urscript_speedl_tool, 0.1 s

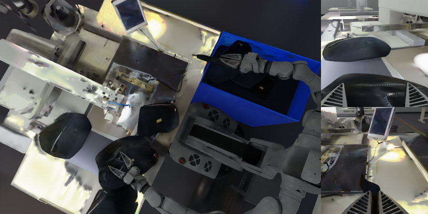R 362 1279 484, -83 43 36, 40 1 92, 9. L -263 1367 -104, -73 37 58, 62 -1 78, 92. Camera 1462, 0 99 15, 100 0 0

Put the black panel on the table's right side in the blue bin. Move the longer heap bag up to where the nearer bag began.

speedl(in_tool([-0.020, 0.008, -0.056, -0.02, 0.01, -0.02]), a=5) # right
rq_move(255) # right
speedl(in_tool([-0.012, 0.003, 0.000, 0.00, 0.00, 0.00]), a=5) # left
rq_move(142) # left
